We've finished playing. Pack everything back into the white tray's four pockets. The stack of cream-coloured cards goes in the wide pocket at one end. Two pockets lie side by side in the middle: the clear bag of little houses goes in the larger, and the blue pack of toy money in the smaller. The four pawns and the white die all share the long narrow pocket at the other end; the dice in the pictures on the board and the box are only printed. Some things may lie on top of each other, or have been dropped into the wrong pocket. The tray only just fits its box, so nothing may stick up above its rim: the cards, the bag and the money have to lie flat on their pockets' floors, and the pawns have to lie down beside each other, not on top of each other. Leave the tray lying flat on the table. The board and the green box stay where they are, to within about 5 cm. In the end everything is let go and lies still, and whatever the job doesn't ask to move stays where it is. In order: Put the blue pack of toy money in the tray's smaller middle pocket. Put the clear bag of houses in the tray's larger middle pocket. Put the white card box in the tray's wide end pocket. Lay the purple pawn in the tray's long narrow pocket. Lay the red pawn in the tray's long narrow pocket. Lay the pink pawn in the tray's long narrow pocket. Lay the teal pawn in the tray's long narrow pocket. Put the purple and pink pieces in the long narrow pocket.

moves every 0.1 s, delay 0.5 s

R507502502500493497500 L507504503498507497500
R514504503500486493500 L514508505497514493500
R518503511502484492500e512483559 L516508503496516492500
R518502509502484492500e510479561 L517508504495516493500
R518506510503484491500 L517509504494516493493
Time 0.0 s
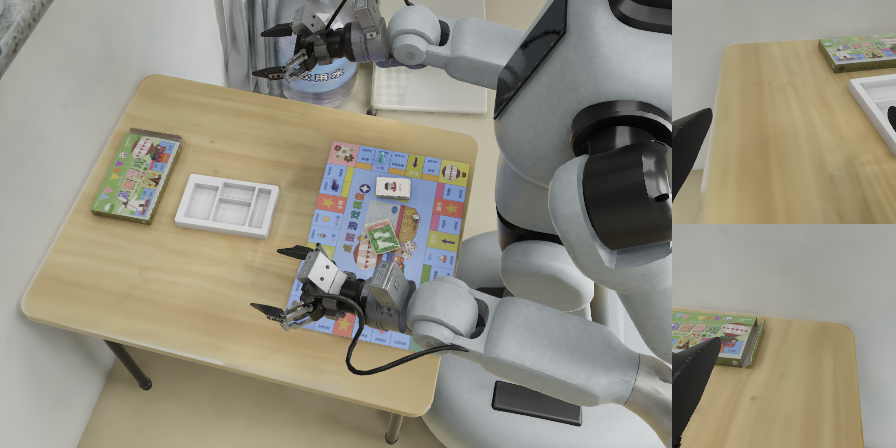C559 R459728478404525510511499599099e620723454 L467735368412529537538498593098e616708304

R518507509503484491500 L517509504494516493493
R517507510503484492500 L516507504494517494491
R517506510503484492500 L515508504493517494494
R517506510504484492500e496466549 L514510503493516495492
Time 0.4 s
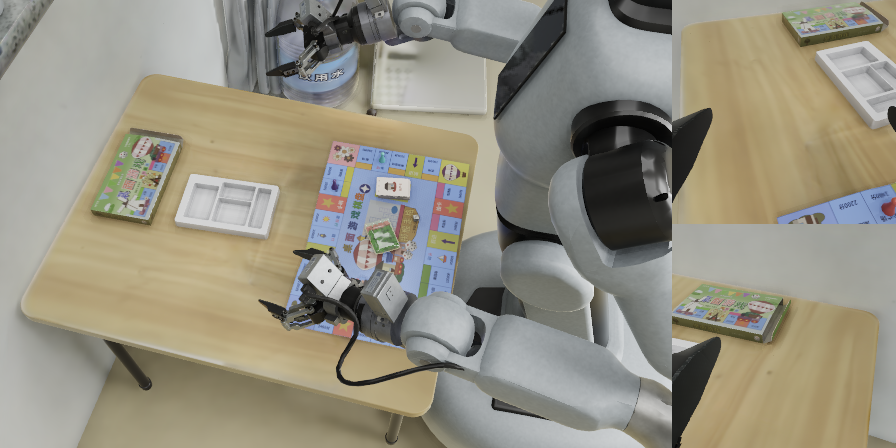C559 R464729478406533491490500600099e623719469 L473738370424539551555497584098e612704294

R516505510505484493500e494463547 L515509504493516495495
R517507509505484492500 L516511503492516495493e462479471
R518508508505484492500 L516510504492516496495e460477473
R517507509505484493500 L517511504492517496492
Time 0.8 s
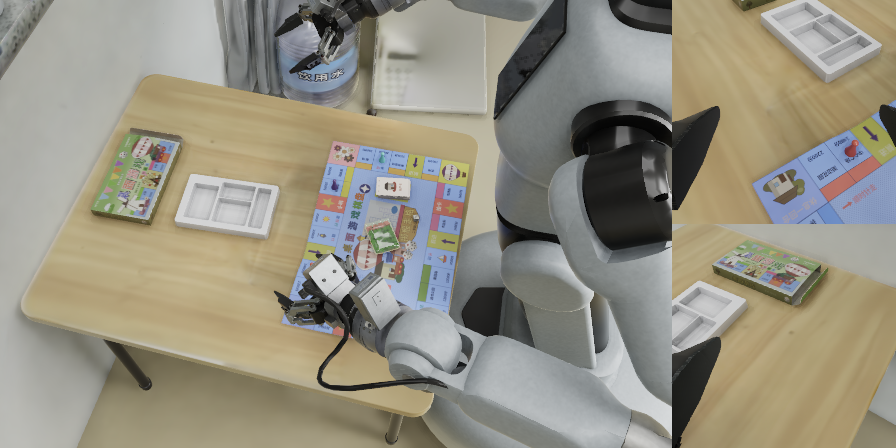C559 R472731479416545470466499594099e624709490 L481742373443551564574497567090e603698281

R517507509505484493500 L517510505492517496494
R517507509506484493500 L515510503491516498492
R517507509507484494500e482473522 L515510504491516498495
R517507508507483495500 L516510504491516498495e461487493
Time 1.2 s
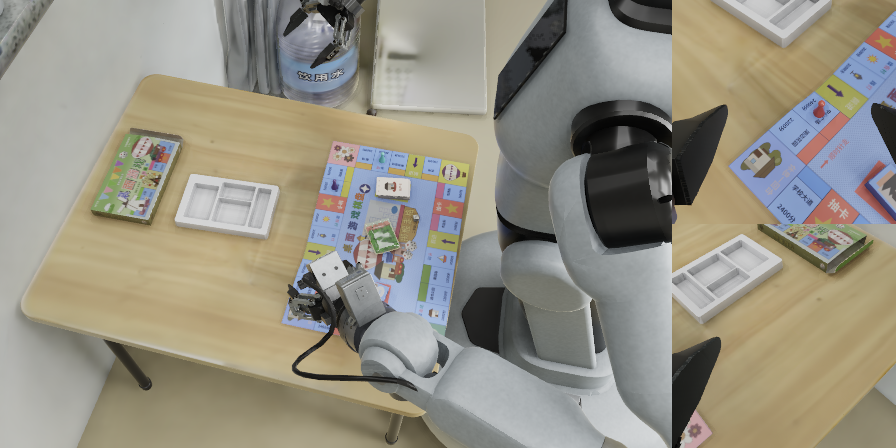C559 R479733482431555454444498583099e621696507 L488746375463562570588498548082e589691271

R517508509507483494500 L515510504491516499500e463490496
R517507509507484495500 L516511503491517500500
R516506508507484496500 L516510504491517500500
R517507508508484496500e483481511 L515509504491516501500
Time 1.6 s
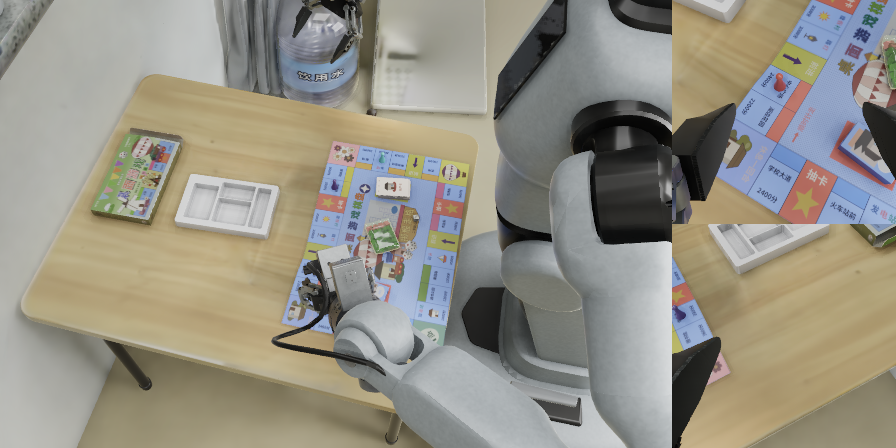C559 R487735484449565444425499566099e615685517 L496750377484571568597498525074e573685265

R516507508508484496500e484479511 L515509506492516501500
R511505506505491497500 L509505504496509500500
R509505504504492498500 L506504504496508501500
R511505505505489498500 L508507502494510502500
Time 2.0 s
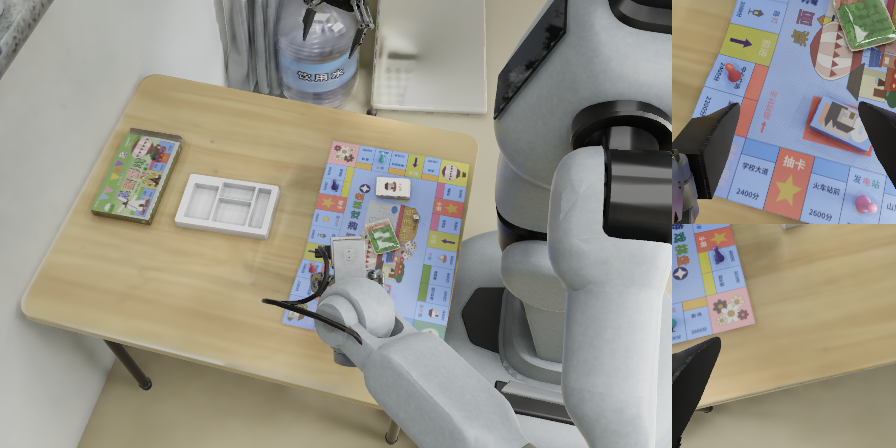C559 R494737486469574440411499545099e607678523 L503755378500580560600499501071e560683264

R509504504505490499500e491487506 L510506504495510501500
R505503501502495500500e495482507 L506503503498506501500
R506504503503496499500 L504502503498505501500
R507505502503494499500 L505504502497506501500
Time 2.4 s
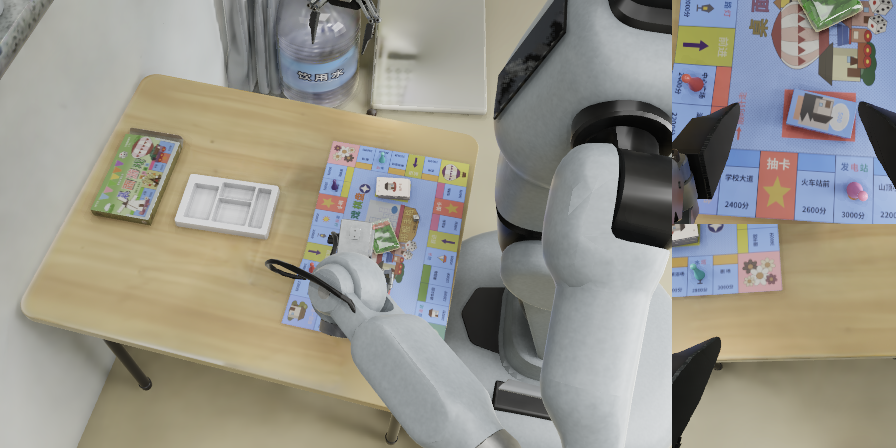C559 R500739489483580443404499528099e602672526 L508758380510586551598499482070e552686267

R506504501503493499500 L506504503497506501500
R506505501503493499500e493490504 L506504502497506501500
R505504502503494499500e494486505 L506504502497506501500
R505504504503496499500 L504502502498505501500
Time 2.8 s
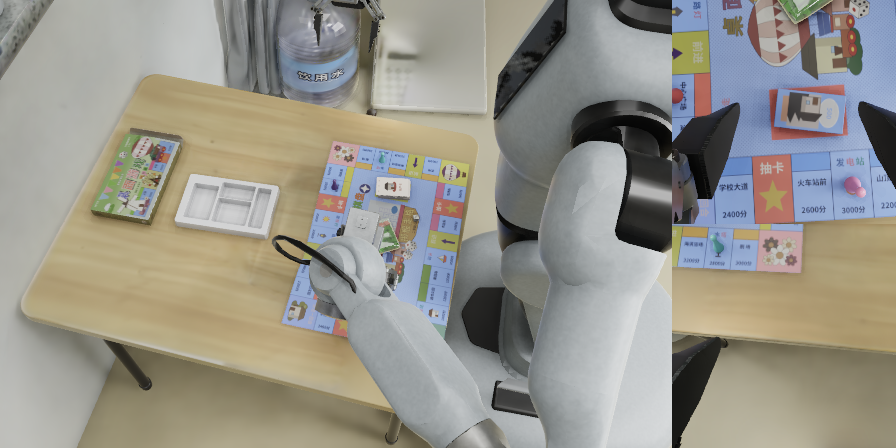C559 R503741490490583446401499517099e599669528 L511760380513589544596500471070e547689270

R503502502 L502501501
R502501501
hold
hold
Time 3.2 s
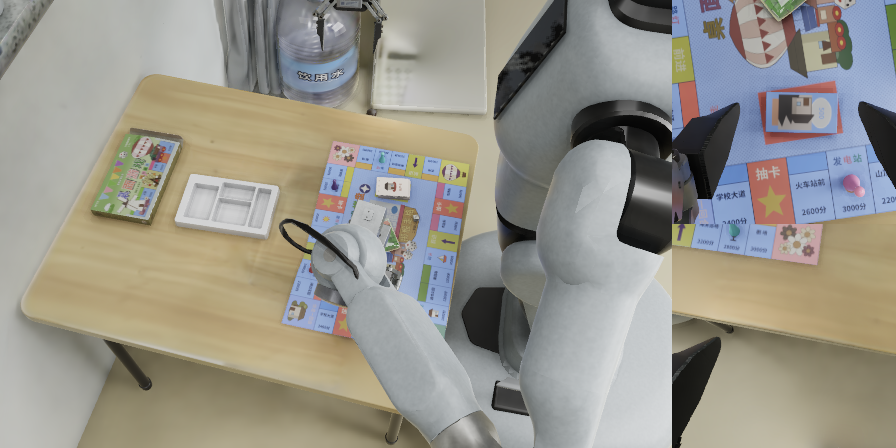C559 R505742490496586449400499507099e597667528 L514762381516591538593500463070e544690272

hold
hold
hold
L499505499501499500500
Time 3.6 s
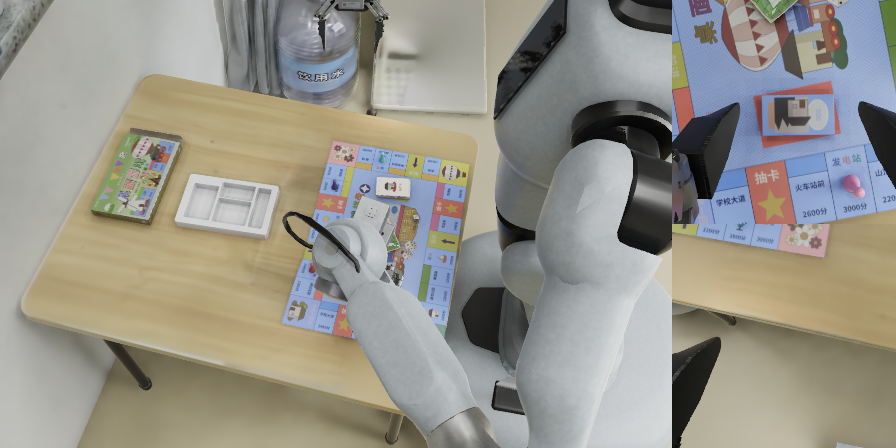C559 R506743491497587450400500505099e597666529 L514762381516592537592500460070e543691273

L499511497
L500515494
L500514495499498500500
L500510497
L502509498
L500509499
L502510499
L501507499
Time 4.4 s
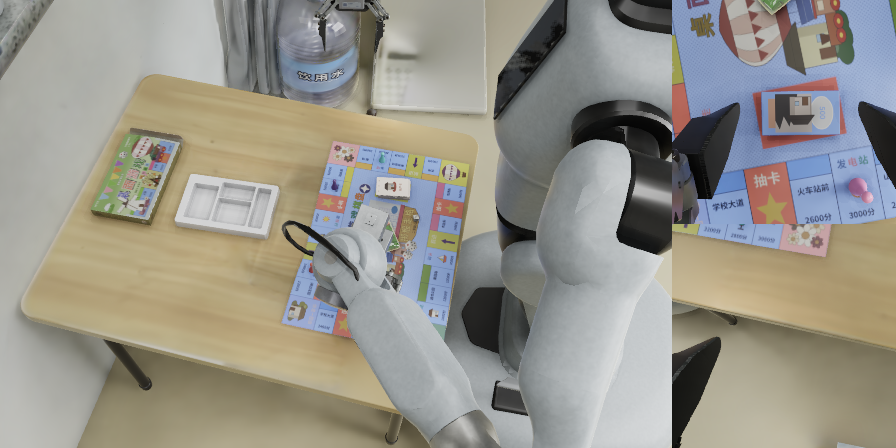C559 R506743491497587450400500505099e597666529 L514766380515591538592501461070e544691272

L501506499
L501507500
L502509500e506507503
L502506499e506507503
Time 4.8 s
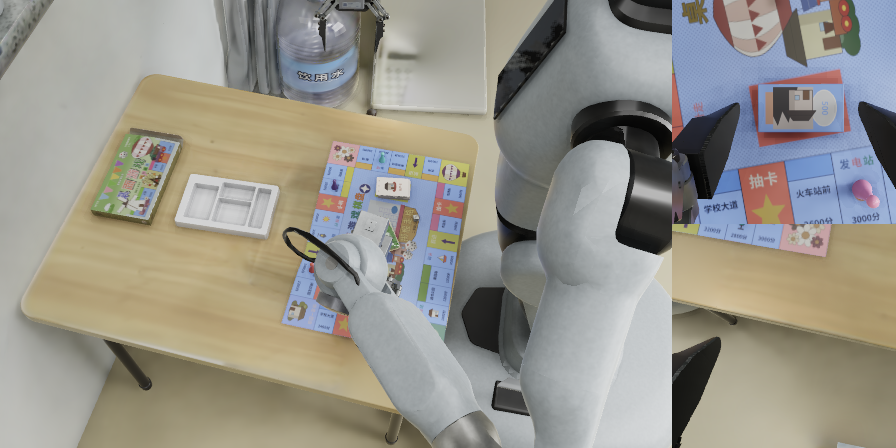C559 R506743491497587450400500505099e597666529 L514769380515591538592501462070e545692273

L500503499
hold
L500501499500500499477
L501501499500500500477
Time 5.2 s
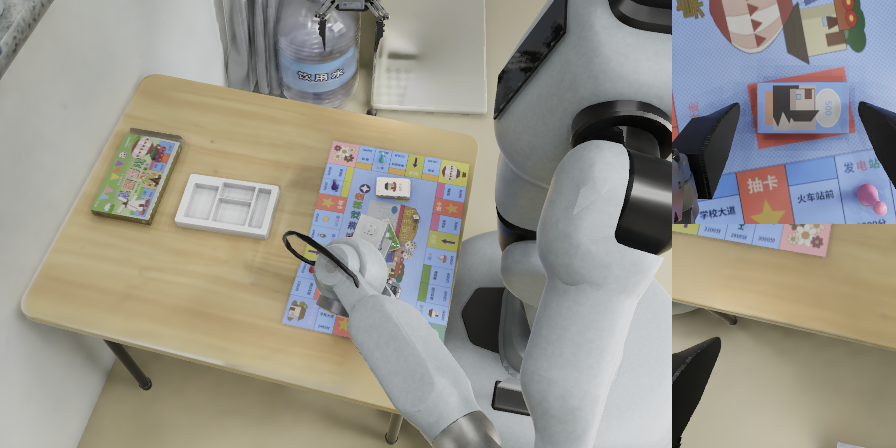C559 R506743491497587450400500505099e597666529 L514772380515591538592501461070e546693273

L500501500500499500484
L500500500500500500493
L500500500500500500493
L501500500500500500493
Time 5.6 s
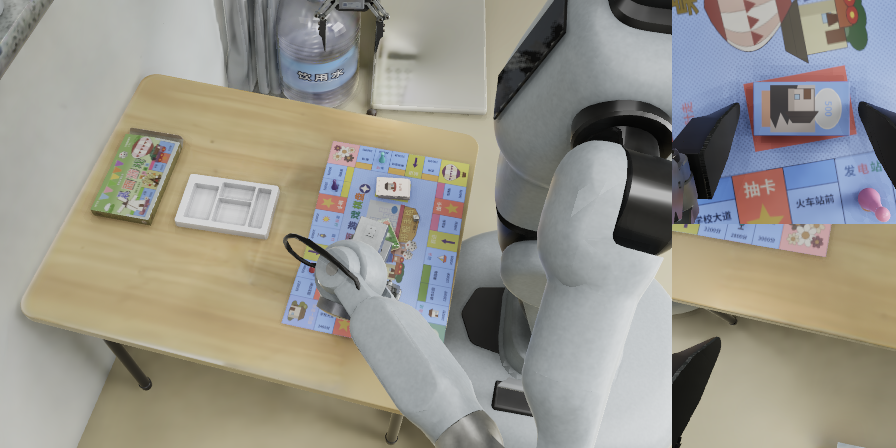C559 R506743491497587450400500505099e597666529 L514773380515591537592500461067e547694274

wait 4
L499487501
L497473502
L485471511501499501490
L476477519501498501490
L475482520500497500490
L473491519
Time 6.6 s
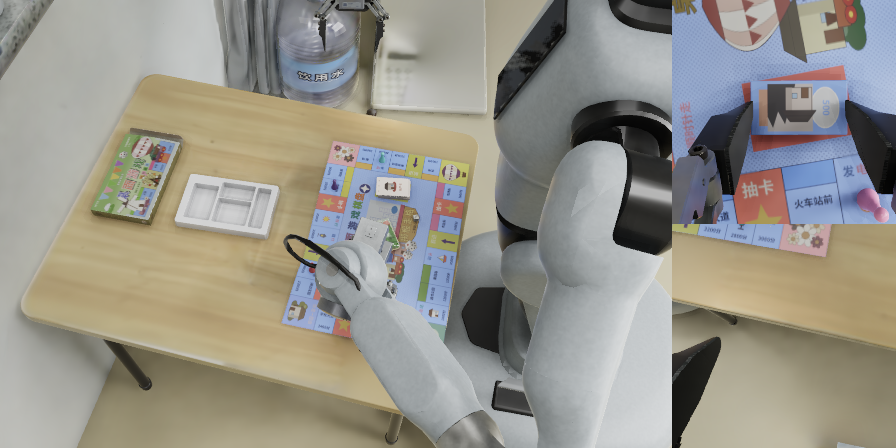C559 R506743491497587450400500505099e597666529 L514773380515591537592500462055e547694274

L472498521500498500490
L471500521500497500490
L471500521500497500490e474503520
L470501522500497500504e472500521
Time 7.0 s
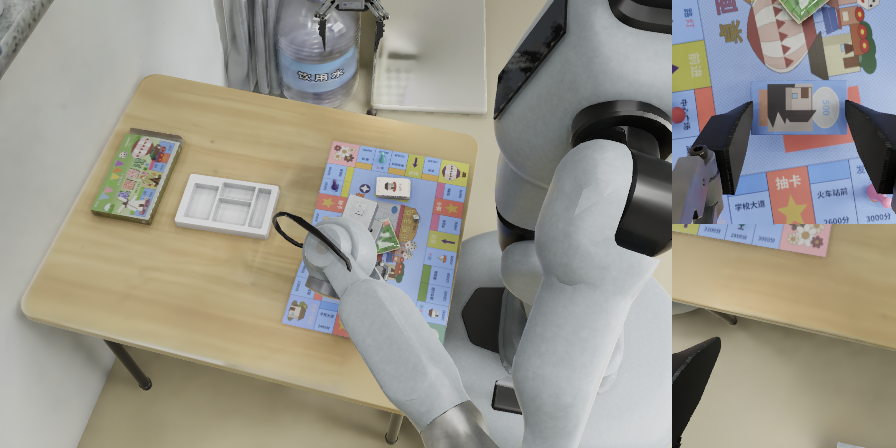C559 R506743491497587450400500505099e597666529 L509763385515591538593500464055e541696277

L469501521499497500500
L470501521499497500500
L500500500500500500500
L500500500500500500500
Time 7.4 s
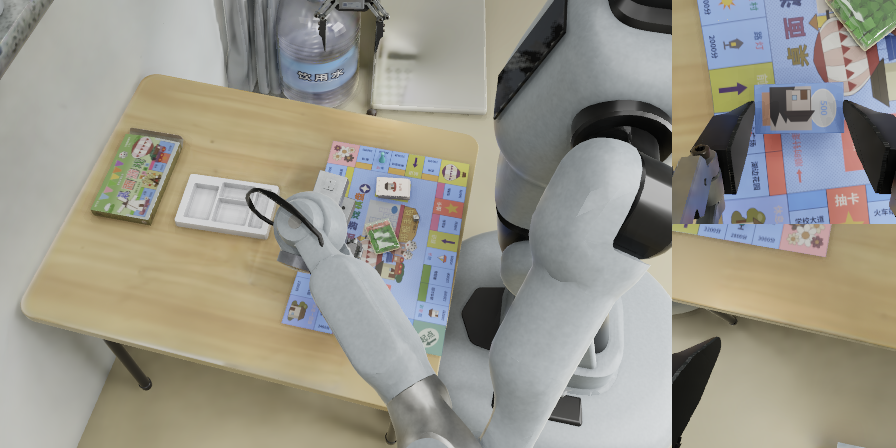C559 R506743491497587450400500505099e597666529 L498761394513591539594500467050e532700286

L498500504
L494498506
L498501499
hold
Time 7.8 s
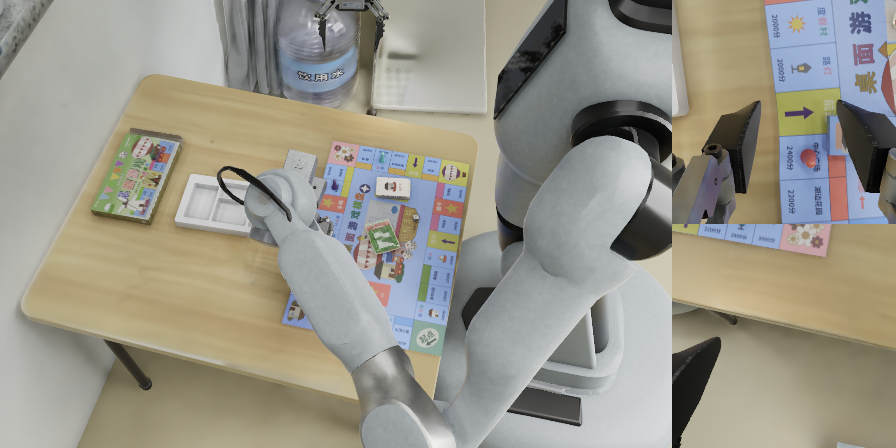C559 R506743491497587450400500505099e597666529 L488761402512591539595500470046e524701295

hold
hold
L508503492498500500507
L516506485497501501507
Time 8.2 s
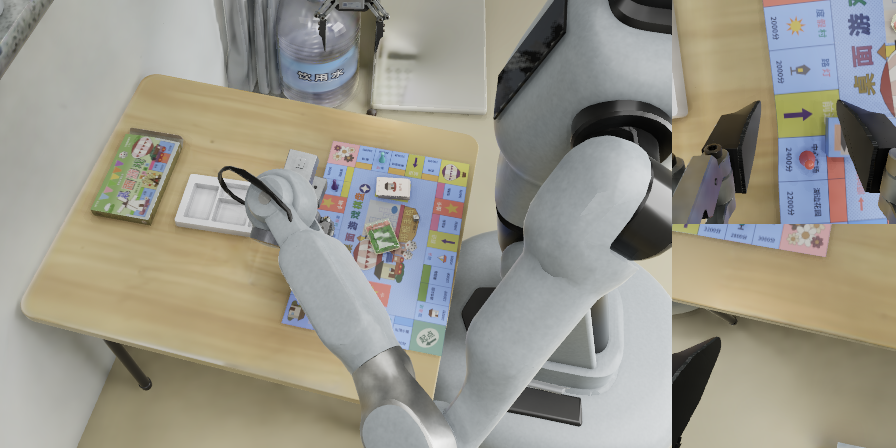C559 R506743491497587450400500505099e597666529 L488761402512591539595500470046e524701294

L519506486497501501505
L516506490498501500517
L512505492499501500516e502493490
L510505492498501501511e502493491
L508503494
L508502498e505501497
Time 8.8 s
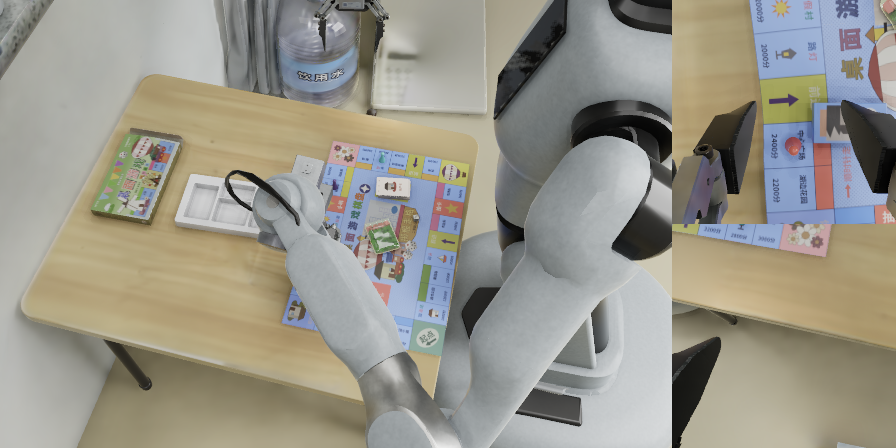C559 R506743491497587450400500505099e597666529 L491762398511592536595500470052e525700292

L506503496
L506503495499500500500
L507503496
L505501499
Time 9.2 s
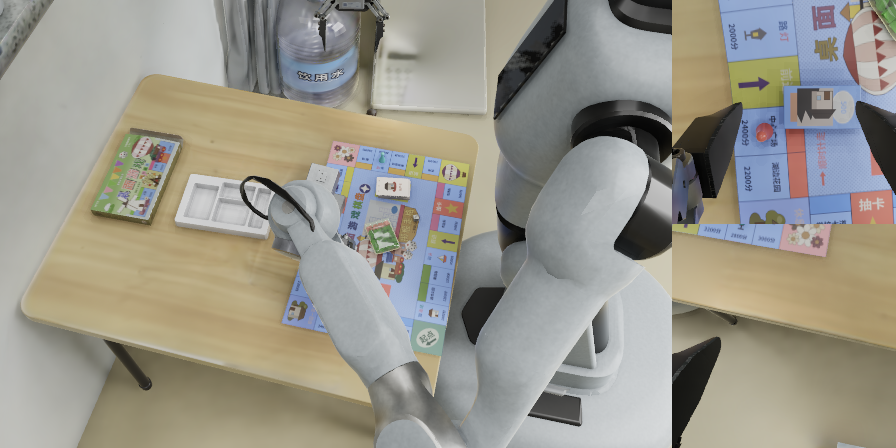C559 R506743491497587450400500505099e597666529 L495765394511594533595500469068e528699289

L503500499
hold
hold
hold
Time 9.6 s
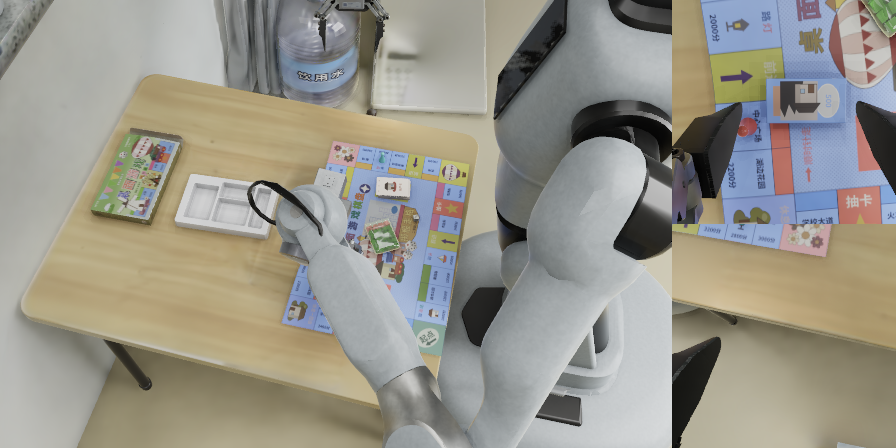C559 R506743491497587450400500505099e597666529 L498766392511594532595500469068e530700287

hold
L501505501
L501509501
L501508501
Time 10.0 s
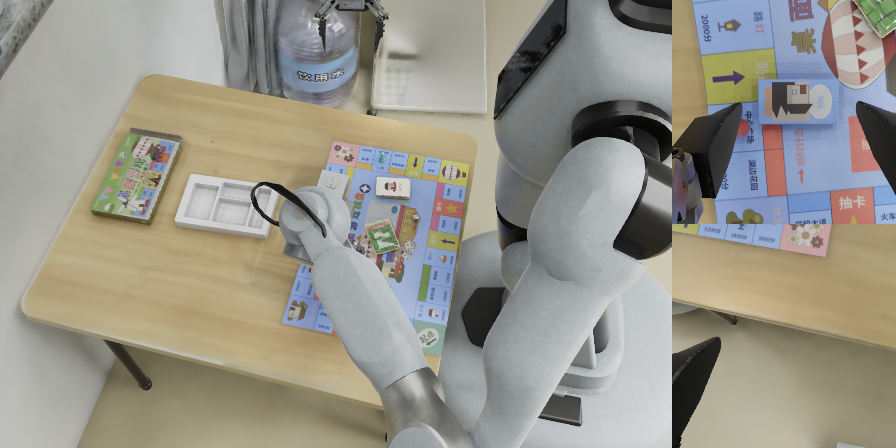C559 R506743491497587450400500505099e597666529 L499766392511594532595500469068e531700287

L501508500
L501509500
L501510500
L501506500
L501506500
L501508500
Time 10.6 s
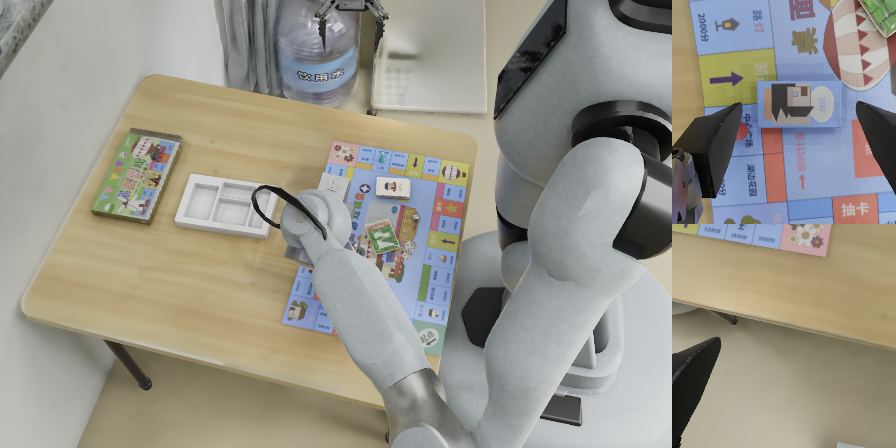C559 R506743491497587450400500505099e597666529 L499768393510594533595500469068e532701287

L501508500
L501505500
L500504500
L501503500499500500479
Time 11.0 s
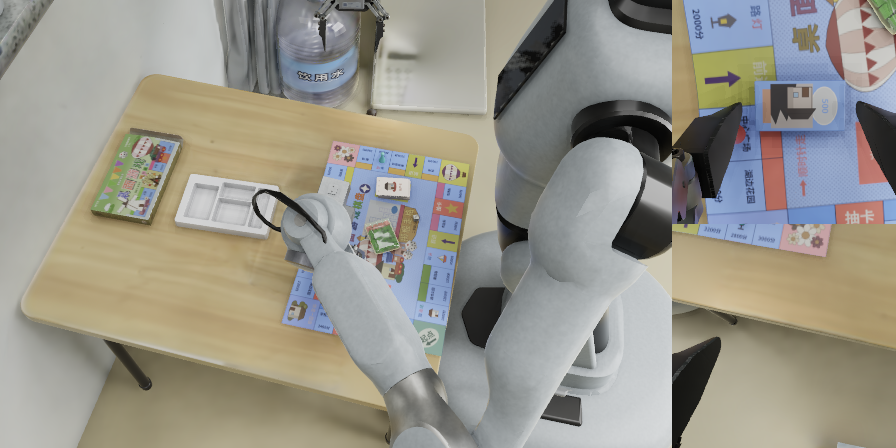C559 R506743491497587450400500505099e597666529 L499771393510594533595500469068e532702288

L501502500499500500479
L501501500500500500485
L500500500500500500493
L500500500500500500493
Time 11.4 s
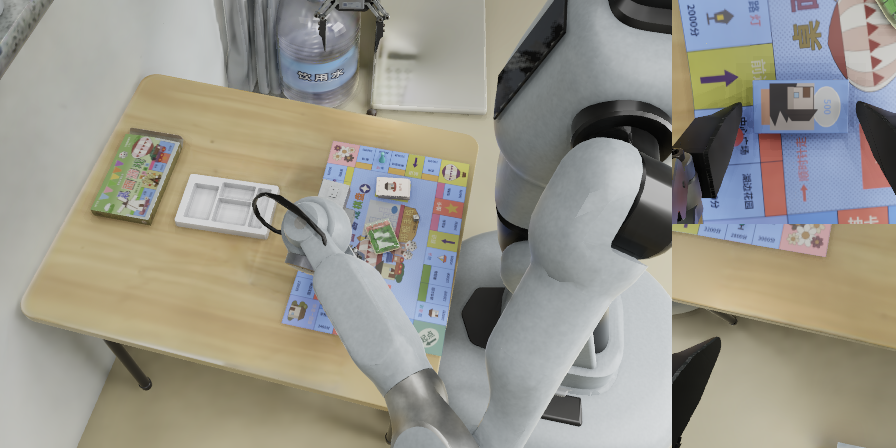C559 R506743491497587450400500505099e597666529 L499773393511594533595500469068e533702288

L500500500500500500493
hold
hold
hold
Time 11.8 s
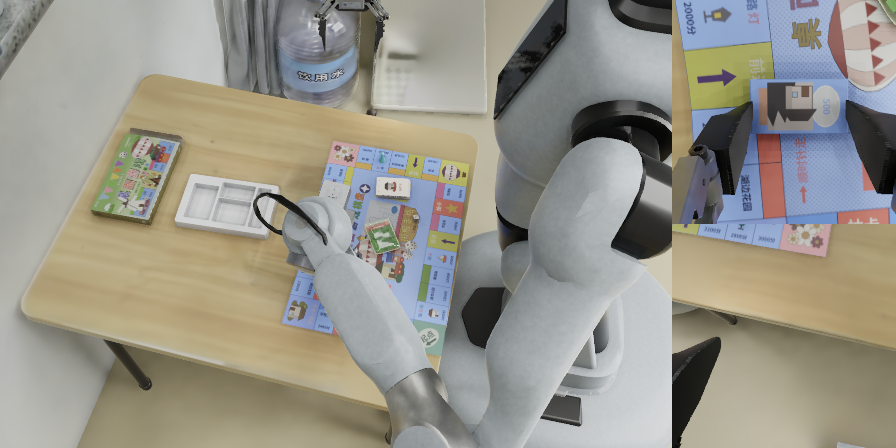C559 R506743491497587450400500505099e597666529 L499773393510594532595500469055e533703289

hold
L499486501
L497472503
L485471512501498501490
L476478520e500527535
L478485521501497499490
L473492520500497500490
L470497522
L469500522500497500490
L482501512
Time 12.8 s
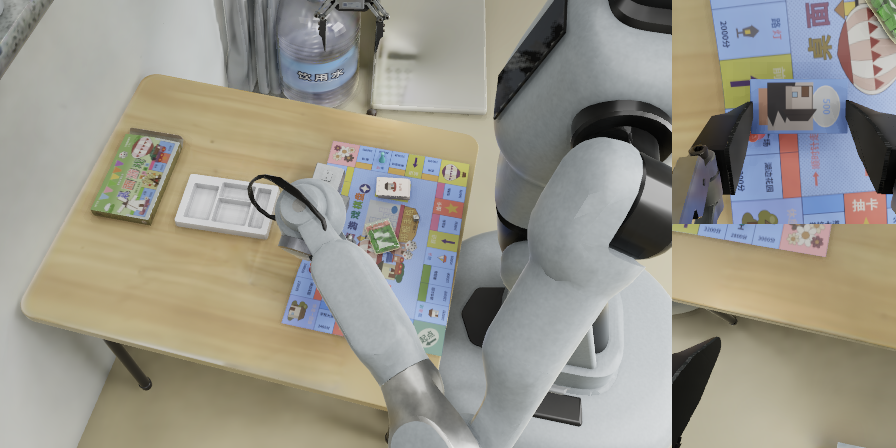C559 R506743491497587450400500505099e597666529 L495764395510594532595500470055e532706293

L482502512
L476502518499498500490
L470500522
L481501512
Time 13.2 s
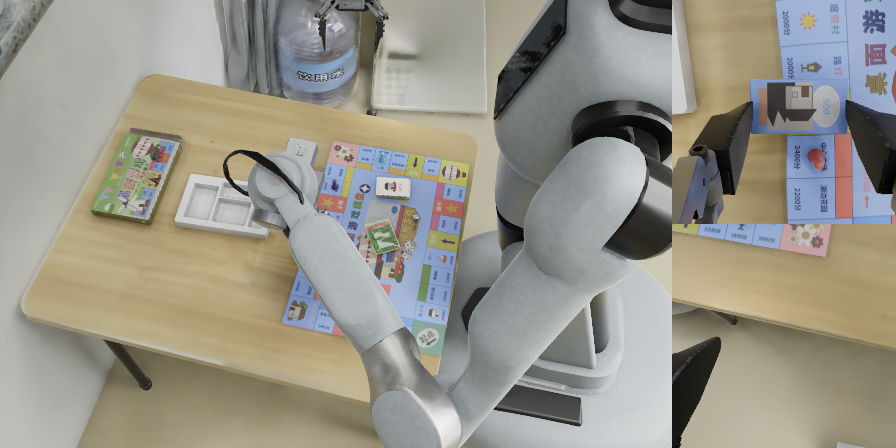C559 R506743491497587450400500505099e597666529 L485761405509594533596501473055e527711306

L481502512499498500490e484491511
L476502518500497500490e479488516
L470500522
L481502511
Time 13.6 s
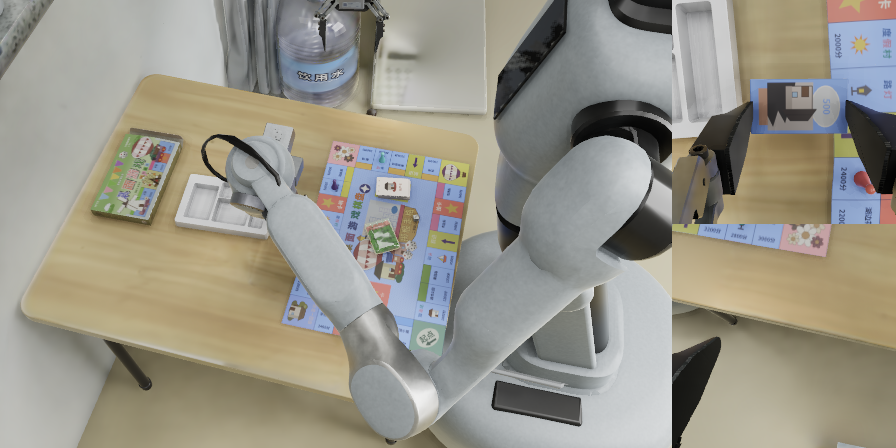C559 R506743491497587450400500505099e597666529 L476761412508594533597500475055e520711314

L482503512499498500490
L478504516e482486516
L477502518500498500490e480483516
L478503510
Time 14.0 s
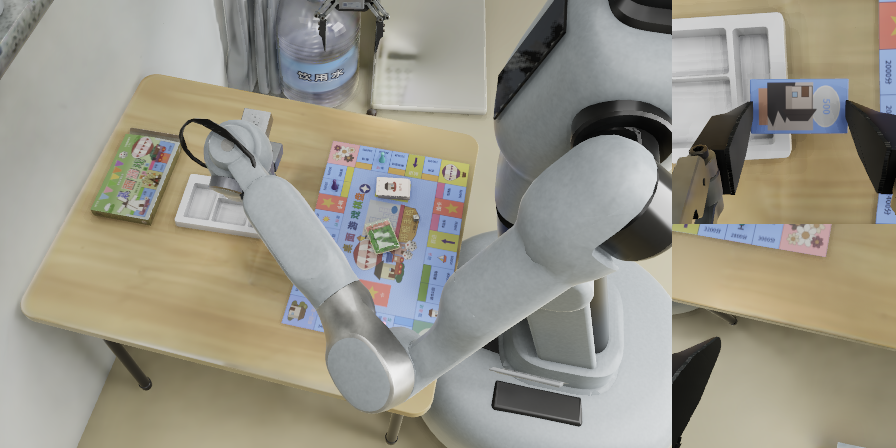C559 R506743491497587450400500505099e597666529 L467761419507594534597501478055e514707321

L488503505
L492504505
L491505506500499500490e491491505
L491504507e490489504
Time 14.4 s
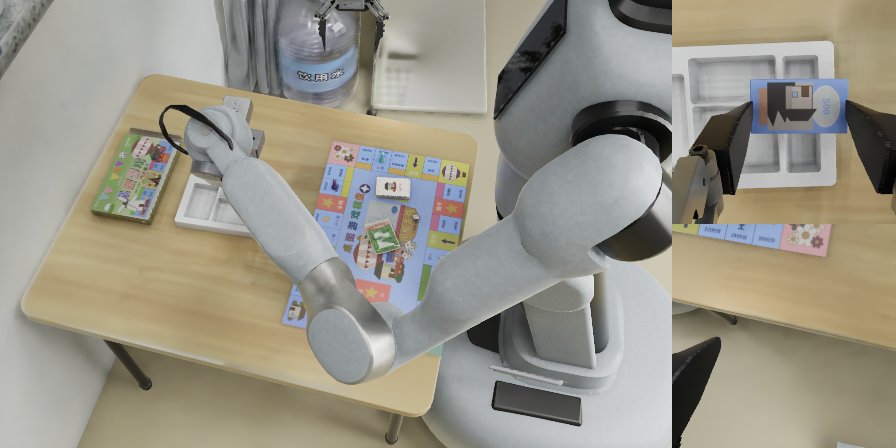C559 R506743491497587450400500505099e597666529 L460762426507594534598500480055e508704328

L491504502
L493504503
L494503505499499500490
L493503505
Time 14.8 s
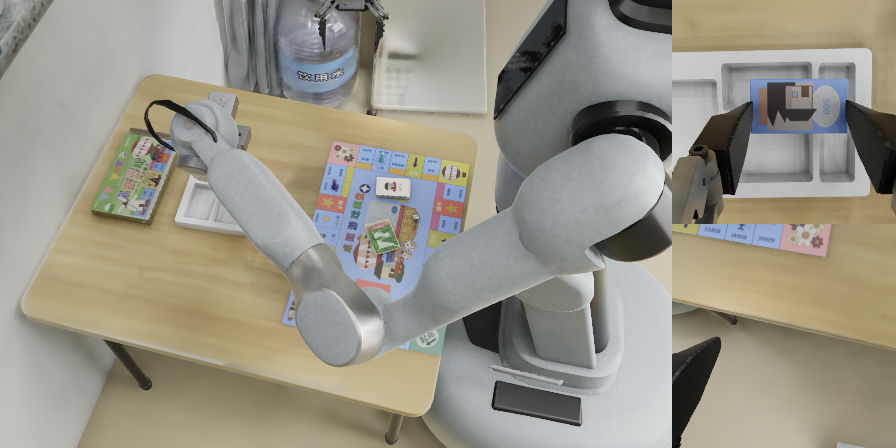C559 R506743491497587450400500505099e597666529 L455763429507594534598500481055e505701332

L493503504e493492502
L495503501e493491498
L496501498
L498501498
